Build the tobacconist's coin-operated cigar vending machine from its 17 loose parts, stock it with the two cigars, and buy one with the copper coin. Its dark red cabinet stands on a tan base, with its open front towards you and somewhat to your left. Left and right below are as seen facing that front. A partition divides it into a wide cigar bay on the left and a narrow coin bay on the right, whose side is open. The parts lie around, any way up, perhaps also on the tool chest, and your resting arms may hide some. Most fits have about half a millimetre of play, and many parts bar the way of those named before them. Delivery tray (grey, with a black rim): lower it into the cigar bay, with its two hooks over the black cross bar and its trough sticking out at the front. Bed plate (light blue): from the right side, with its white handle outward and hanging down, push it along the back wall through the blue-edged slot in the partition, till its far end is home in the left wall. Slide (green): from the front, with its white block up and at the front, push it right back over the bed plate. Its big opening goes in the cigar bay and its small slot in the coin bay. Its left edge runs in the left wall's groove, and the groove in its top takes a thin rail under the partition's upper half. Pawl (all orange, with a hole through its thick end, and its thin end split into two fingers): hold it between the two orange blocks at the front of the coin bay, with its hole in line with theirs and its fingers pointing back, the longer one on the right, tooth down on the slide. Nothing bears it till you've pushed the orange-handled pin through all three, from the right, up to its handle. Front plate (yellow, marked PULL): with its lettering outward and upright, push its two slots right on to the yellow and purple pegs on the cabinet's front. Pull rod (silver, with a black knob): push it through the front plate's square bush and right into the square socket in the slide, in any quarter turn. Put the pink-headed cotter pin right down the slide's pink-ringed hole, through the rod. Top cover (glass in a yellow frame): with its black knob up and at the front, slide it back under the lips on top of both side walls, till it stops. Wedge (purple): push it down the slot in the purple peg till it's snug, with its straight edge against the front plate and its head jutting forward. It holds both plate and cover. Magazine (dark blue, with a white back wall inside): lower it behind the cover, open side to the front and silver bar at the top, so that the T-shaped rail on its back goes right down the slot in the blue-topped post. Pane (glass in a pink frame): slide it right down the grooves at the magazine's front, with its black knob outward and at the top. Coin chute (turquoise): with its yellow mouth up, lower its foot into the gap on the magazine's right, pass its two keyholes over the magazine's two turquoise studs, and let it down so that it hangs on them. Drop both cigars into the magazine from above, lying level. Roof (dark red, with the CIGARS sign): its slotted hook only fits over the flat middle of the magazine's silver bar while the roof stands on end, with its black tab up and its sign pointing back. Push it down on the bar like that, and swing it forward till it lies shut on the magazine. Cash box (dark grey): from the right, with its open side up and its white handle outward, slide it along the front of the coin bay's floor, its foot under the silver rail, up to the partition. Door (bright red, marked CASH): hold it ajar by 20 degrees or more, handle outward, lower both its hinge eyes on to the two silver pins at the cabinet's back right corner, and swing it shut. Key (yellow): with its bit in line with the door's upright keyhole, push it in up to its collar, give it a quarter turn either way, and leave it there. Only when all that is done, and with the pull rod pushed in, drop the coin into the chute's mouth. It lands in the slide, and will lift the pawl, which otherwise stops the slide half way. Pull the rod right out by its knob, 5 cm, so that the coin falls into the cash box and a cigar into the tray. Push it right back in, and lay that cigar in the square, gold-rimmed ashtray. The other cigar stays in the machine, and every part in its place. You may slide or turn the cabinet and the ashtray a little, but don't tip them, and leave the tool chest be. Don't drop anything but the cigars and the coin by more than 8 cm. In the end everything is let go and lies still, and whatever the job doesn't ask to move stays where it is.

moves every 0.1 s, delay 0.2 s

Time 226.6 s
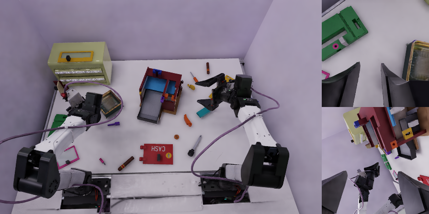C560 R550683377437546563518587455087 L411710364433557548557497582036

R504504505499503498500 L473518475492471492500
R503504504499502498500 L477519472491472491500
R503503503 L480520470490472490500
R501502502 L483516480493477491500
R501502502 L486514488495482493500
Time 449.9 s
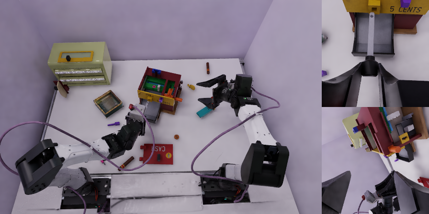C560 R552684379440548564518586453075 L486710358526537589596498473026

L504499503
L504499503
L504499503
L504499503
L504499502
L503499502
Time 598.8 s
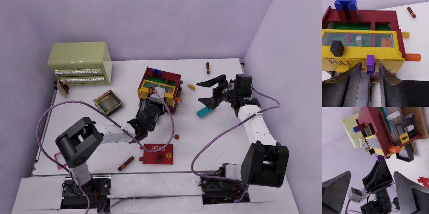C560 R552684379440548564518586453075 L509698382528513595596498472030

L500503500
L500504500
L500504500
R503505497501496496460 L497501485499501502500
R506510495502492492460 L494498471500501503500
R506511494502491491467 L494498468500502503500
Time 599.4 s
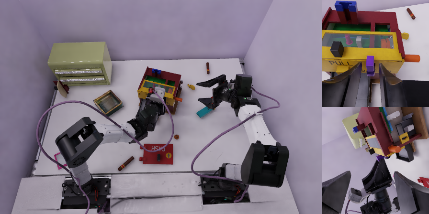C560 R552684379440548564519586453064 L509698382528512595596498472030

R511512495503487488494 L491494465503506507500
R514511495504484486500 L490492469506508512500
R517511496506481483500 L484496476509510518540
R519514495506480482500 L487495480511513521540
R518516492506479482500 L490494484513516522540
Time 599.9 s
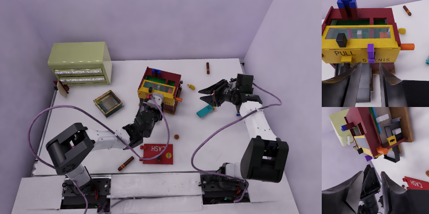C560 R556689378440555559537584459032 L506696373533511594594504467040

R519517491506478482500 L491494485514517522518
R520517490506477482500 L491494487515518523514
R521516491506476482500 L489493488516518523505
R523516491506476481500 L490493488517518523500
R524516490506476481500 L491494487517518523500
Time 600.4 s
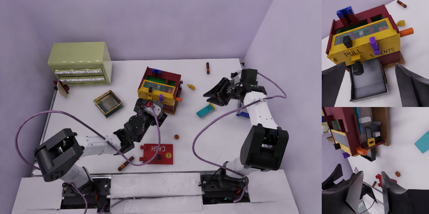C560 R563694377441563550560576474032 L503694368546508588584527454085

R526517490505476481500 L492495486518518523500
R528518490504476481500 L493497486518518523500
R529518490504476480500 L492498485519518523500
R529518489503476480500 L493499484519519522500
R530516489503476481500 L493500484520519522500
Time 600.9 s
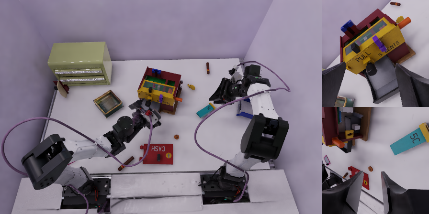C560 R572700377444573539579561502032 L498691365562505578563556446086

R531515490502476481500 L493501483520519522500
R533514491502476482500 L493502483520518521500
R533514490501475482500 L493503482520518521500
R533513490501475482500 L494506481519518521500
R533513490500474482500 L494510481519518522500
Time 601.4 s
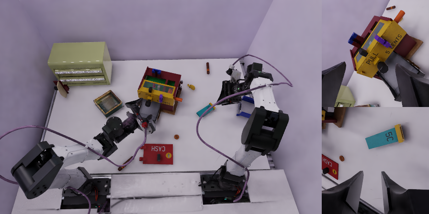C560 R582706376451582529587542528032 L495688361575503566539578452086

R533512490500474482500 L495514480518518523500
R534511491499474483500 L494517480518518523500
R535511491499475483500 L497517483513514518500
R536510491498475483500 L499518486507510513500
R535510491498475483500 L502518488502507509500
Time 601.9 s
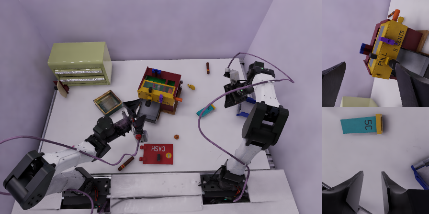C560 R592709375461589521582524551032 L492687358583504555518592466086

R535509492497474484500 L501518491499504507500
R535508492497474484500 L500517493498503506500
R535508493496474485500 L499517494498502505500
R535508492496474485500 L499515495498501504500
R535508494496474484500 L499510497499501503500
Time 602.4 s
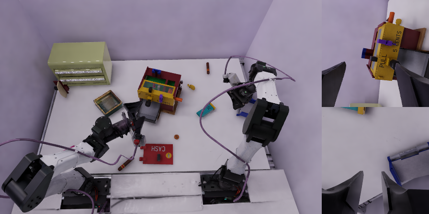C560 R603713376474595513567508574032 L492688356587507550510595470086

R533508494495474484500 L499504499
R531508495495474485500
R524506495495481489500
R520506499497486491500 L500498501
R517506501498490493500 L500498501
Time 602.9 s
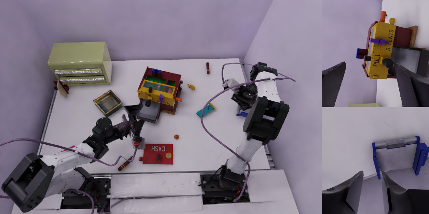C560 R614715376488599507543499590032 L492692354587511548505595469086

R513506501498493495500 L500498501
R509509496497495497500
R505511492495498498500 L500498501
R502512489494499499500
R500515486493499500500
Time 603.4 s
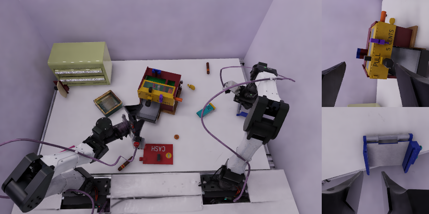C560 R618716378494599508532494594032 L492692354587511548506595469086

R499517484492499501500
R498516484492499501500
R499513486493500501500 L500498500
R499511487493500501500
R499510488494500501500
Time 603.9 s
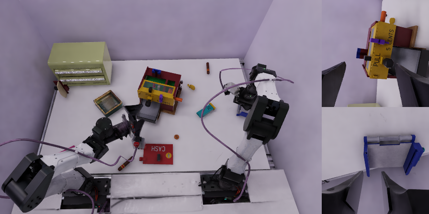C560 R618719377494600507532496595032 L492692354587511548506595469086

R499509488494500501500
R499509488494500501500
R499509488494500501500
R499508489494500501500
R500506491495500501500
R500502494497500500500
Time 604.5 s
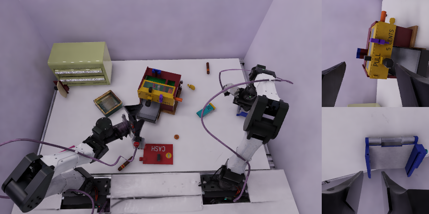C560 R618720376494600505532498595032 L492691354587511548506595469086

R500500495
R500499497
R500498498
R501498499
R501498500
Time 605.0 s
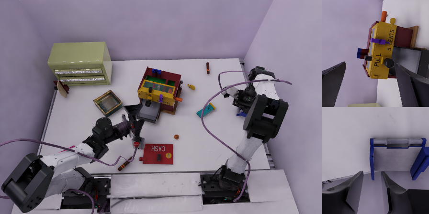C560 R617722375494600501531501595032 L492691354587510548506595469086

R500498501
R500498501
R500498501
R500498501
R500498501
R500498501
R500498501
R499505501
R499513501
R499519501
R500520504
R502516507
R502514508
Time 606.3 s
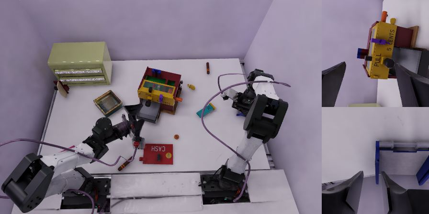C560 R617725372493600499532503595032 L492691354587510548506595469086

R501513507
R501515506
R500516505
R500515505
R500515505
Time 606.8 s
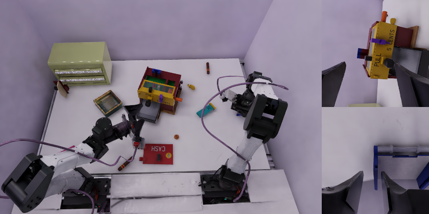C560 R617728373494600501532501595032 L492691354587510548506595469086

R499515504
R499514503
R499512503
R499511503
R499510503
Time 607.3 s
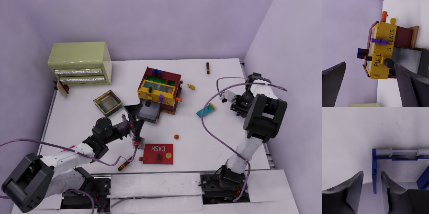C560 R617730373494600502532500595032 L492691354587510548506595469086

R499510503
R499510502
R499508502
R499505502
hold
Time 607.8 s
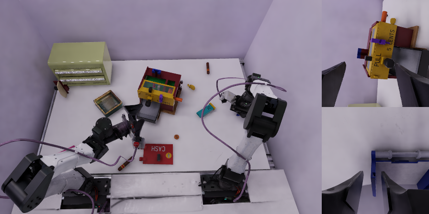C560 R617733374494600501532501595032 L492691354587510548506595469086

hold
hold
hold
R500499500499500500469
R500499500499500500469
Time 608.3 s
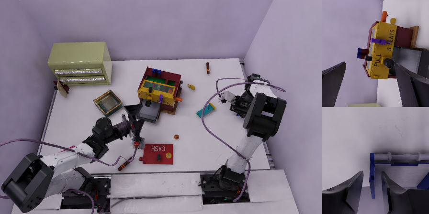C560 R618733374494600501532501595032 L492691354587510548506595469086

R500499500499500500480
R500499501500501500495
R500499501500500500495
R500499501500500500495
hold
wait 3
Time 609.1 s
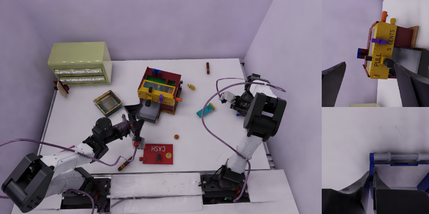C560 R618733374494600501532501595007 L492691354587510548506595469086

hold
R500495499 L492501503494496498500
R499491498499500500495 L483503505489492497500
R499487497 L473502507484488494500
R499484497498500500495 L465503510480484493500
R500482499500501500495 L461506511477483493500
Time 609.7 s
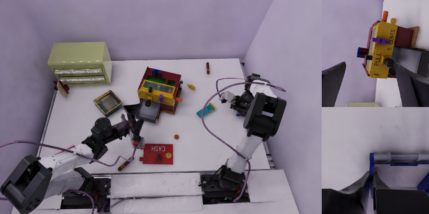C560 R617733373493600500532502595007 L489689355586509551511593466086

R500481500 L460509511475482493500
R498481502503502500495 L460510511474481492500
R497479504504503500495 L460509510474481492500
R493476508507505500495 L460510508474481491500
R489472511509507500495 L459511506474481491500
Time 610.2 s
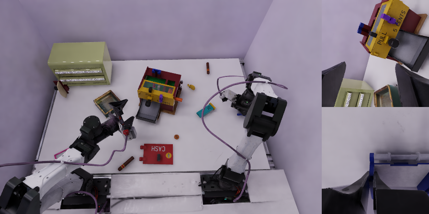C560 R617730373492600498533505594007 L475686359574512566530582452086

R480467515513509501495 L460511504474480490500
R474461519516511502495 L460511502475480490500
R468456523519513503495 L463511501476481491500
R464456524520514504495 L465511500477482491500
R467461522519513504495 L471511498480486493500
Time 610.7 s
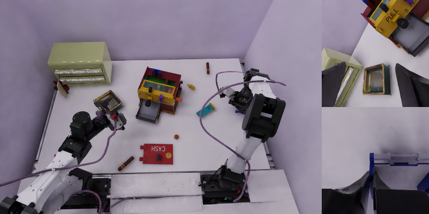C560 R612725375493600503541500591007 L462686361561519577549567444086

R466463523519512504494 L474510497482487493500
R465463522519512504495 L475509496483487493500
R462462523520512505495 L475506496484487493500
R471468519517509504494 L481505497488490495500
R471468518518509505494 L481505496488490495500
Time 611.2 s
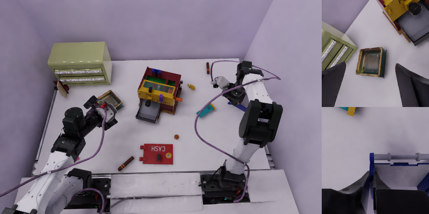C560 R598714382492598520553487584007 L451687362548530582566549443086

R470468518518510505495 L481506496487489495500
R464464521520511505495 L477504496486487494500
R468467518518508504495 L481502497489489495500
R470466518519509504495 L481505496488490495500
R472465518519510504495 L480508495487489494500
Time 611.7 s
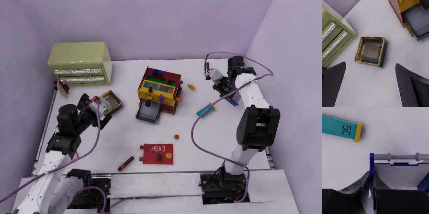C560 R587707386490594532561480577007 L444686361540535584575540447086

R468462520521511504494 L477507495486488493500
R473465518519509503495 L482505495488490494500
R471463519520509504495 L484506494488490494500
R472461519521510505494 L484507493487490494500
R467457520523510505494 L480506493486488493500
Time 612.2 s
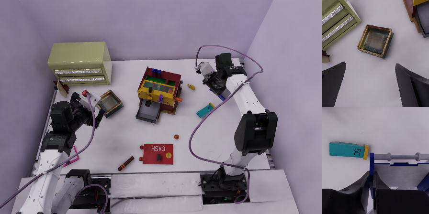C560 R573700390489589545568474569007 L437686360531542585584529455086

R472459519522508504494 L482505495488490495500
R471456519522508505495 L483505494488490494500
R472455519523509506494 L483506493488490494500
R466452520524509507494 L479504493487488493500
R471453519523507506495 L484503494490490494500
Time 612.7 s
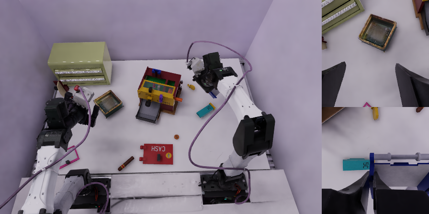C560 R561696392491583554573469560007 L430686359523550584591519464086

R469449519524508508495 L484505493489490494500
R470445521525510509495 L485507491488490493500
R464441521527511510495 L480506490486488492500
R470445520525509509495 L484506492488490494500
R469447520525509510495 L485506491488490493500
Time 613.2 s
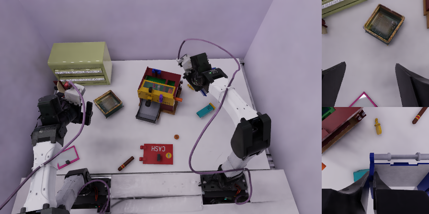C560 R548690394491576564578465552007 L423685358515556581596511475086

R470449520525511510494 L485506490488490493500
R466448520526512511495 L480504490487487492500
R459448521527513512495 L485504492490491494500
R457451521527513513495 L494506493492495495500
R467456521524513512495 L499507493494498497500
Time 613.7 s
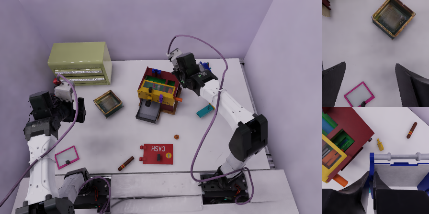C560 R536682396491565575582462542007 L417685357508563578599503487086

R468457520525514513494 L500505495495499498500
R467455519526515515494 L500504496496499498500
R472456517524514514495 L500503497497499498500
R468456516525515516495 L499503498497499499500
R467455516526516517495 L499502498
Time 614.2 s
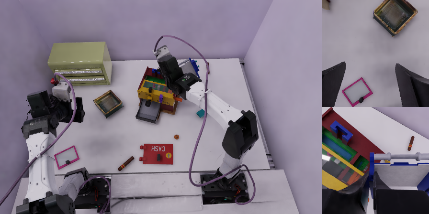C560 R520678399494551586588462528007 L416686356508566575599500490086

R475458515523515516495
R472458513524516518495
R473457513525517519494
R473457514527519521494
R471462512526518521494
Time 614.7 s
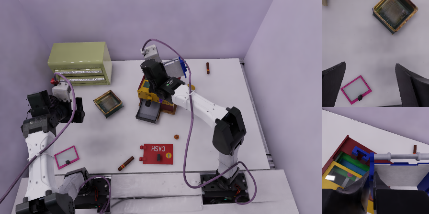C560 R507674402500535593594468512007 L416686355508567573600499490086

R476468510524517520494
R482471511522516519494
R488473511520515518494
R491474511518514517494
R494476510517513516494
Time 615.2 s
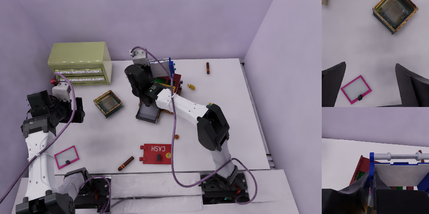C560 R493673407511516598598480492007 L416686355508567573600499490086

R495478509515511515494
R498481509514510514495
R500483509513510513494
R501484509512508512495
R501485508511507510494
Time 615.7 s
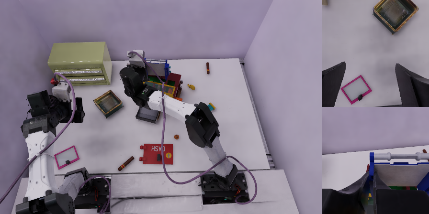C560 R490675411520507598598490481007 L416686355508568573600499491086

R502483506509505508495
R504482505507504507494
R506482503506503506495
R507484503505503505494
R506487503505503504494
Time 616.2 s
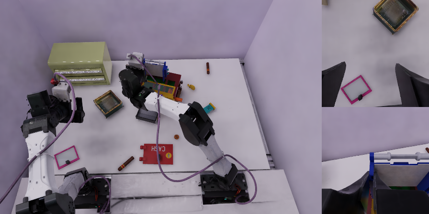C560 R489678413524503597597496476007 L416686355508568573600499491086

R506490503504503504494
R506491503504503503494
R505490502504502503494
R506488502504502504494
R506486502504502504494
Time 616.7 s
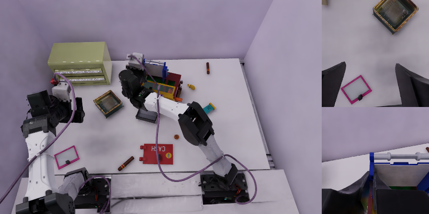C560 R488679413525503597597496475007 L416686355508568573600499491086

R506486502504502503494
R506486502504502503495
R506486502504502503494
R506487501504502503494
R506490501503502503494
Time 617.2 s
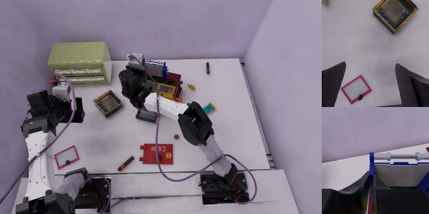C560 R488679413525502597597497475007 L416686355508567573600499491086

R505492501
R505495501
R503496500
R502497499
R500497498
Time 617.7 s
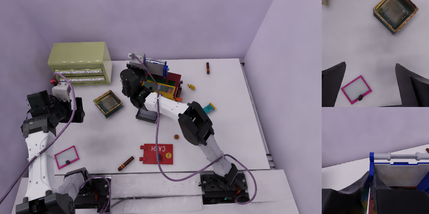C560 R490677414527500596596500473007 L416686355508567574600499491086

R500498498
R500498498
R500498498
R500496499
R500495499
R500495499
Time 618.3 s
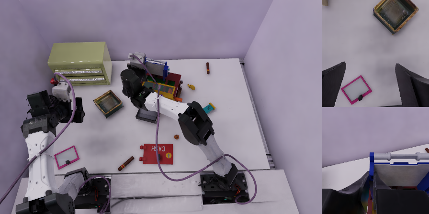C560 R490677414527500596596500473007 L416686355508567574600499491086

R499496499
R499498499
hold
R498502500
R498502500
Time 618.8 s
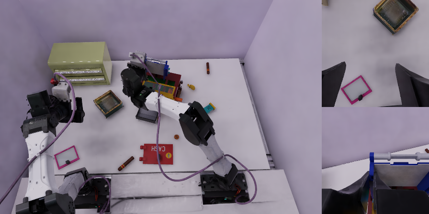C560 R490676414527500596596501473007 L416686355508567574600499491086

R498502500
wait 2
R500504501
R500506503
R501509503
R501511504
R501512504
R501512504
